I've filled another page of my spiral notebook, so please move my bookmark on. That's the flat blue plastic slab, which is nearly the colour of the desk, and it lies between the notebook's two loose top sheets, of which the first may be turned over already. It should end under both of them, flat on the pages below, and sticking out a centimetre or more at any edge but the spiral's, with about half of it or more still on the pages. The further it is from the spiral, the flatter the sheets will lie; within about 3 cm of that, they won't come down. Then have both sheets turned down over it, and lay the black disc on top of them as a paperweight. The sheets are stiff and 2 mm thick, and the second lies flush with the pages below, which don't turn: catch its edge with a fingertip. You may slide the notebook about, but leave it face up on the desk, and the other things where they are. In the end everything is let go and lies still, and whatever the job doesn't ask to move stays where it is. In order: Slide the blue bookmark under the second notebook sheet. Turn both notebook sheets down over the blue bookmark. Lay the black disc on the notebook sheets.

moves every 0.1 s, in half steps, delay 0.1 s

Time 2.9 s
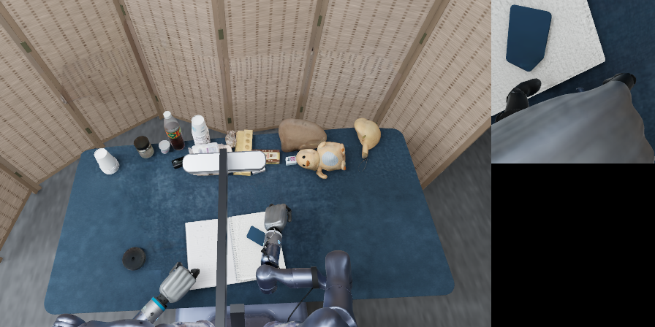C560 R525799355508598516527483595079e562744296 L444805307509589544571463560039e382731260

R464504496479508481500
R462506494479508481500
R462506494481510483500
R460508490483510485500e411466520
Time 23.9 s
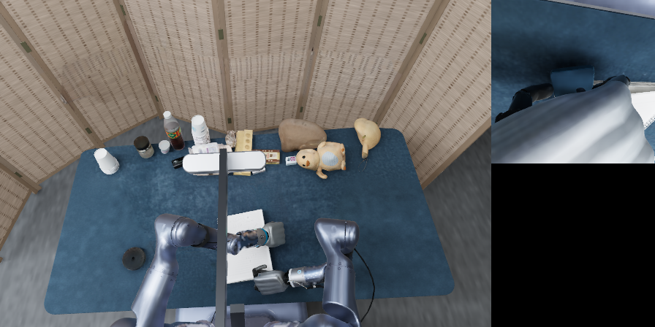C560 R515811308493593537402500481049e560709315 L514805338461592503588536531038e458693313

hold
hold
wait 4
R500500500500500500518
R500498500500500500518
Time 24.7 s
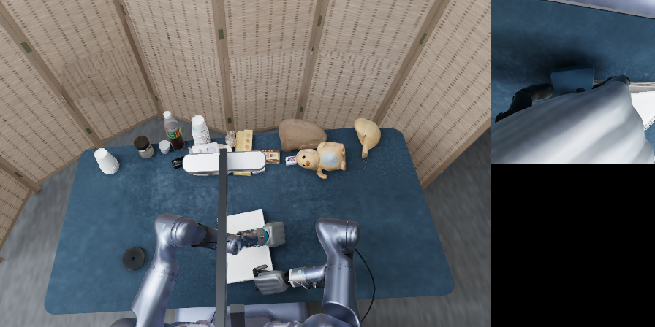C560 R516811308493593537402500481049e561708315 L514805338461592503588536531038e458693313

R500498500500500500510
hold
R500494490
R503490480
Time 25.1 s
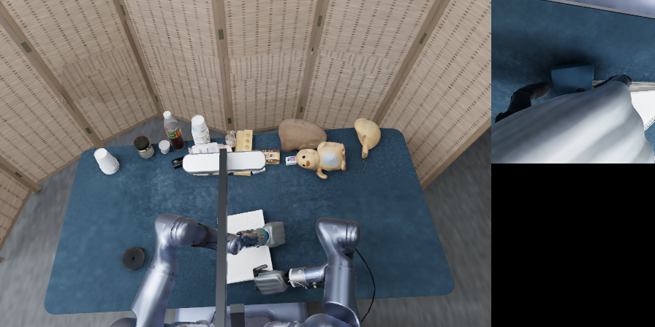C560 R516811308493593537402500481057e561708315 L514805338461592503588536531038e458693313

R511484475 L508504500
R521480473 L518508503
R533472486 L520498501
R538470500 L512488497
